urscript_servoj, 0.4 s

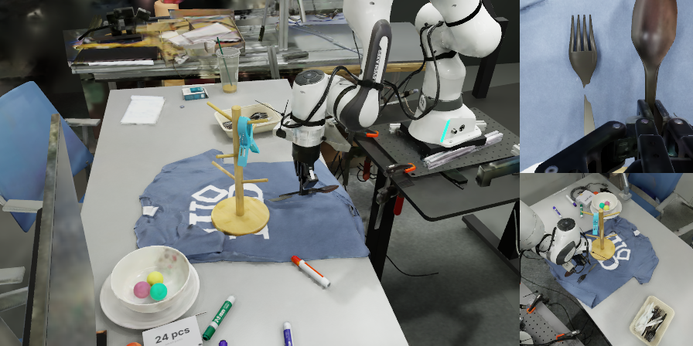R joints 12 27 0 -137 0 164 14, 477 107 68, -1 1 -100, 3 100 1, 8. Camera 918 1086 892, -25 -78 -58, -95 30 0
servoj([0.2143, 0.4754, 0.0035, -2.3911, 0.0054, 2.8649, 0.2441])
rq_move(232)

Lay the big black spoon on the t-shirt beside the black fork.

servoj([0.2058, 0.6165, 0.0055, -2.3155, 0.0061, 2.9325, 0.2381])
rq_move(255)
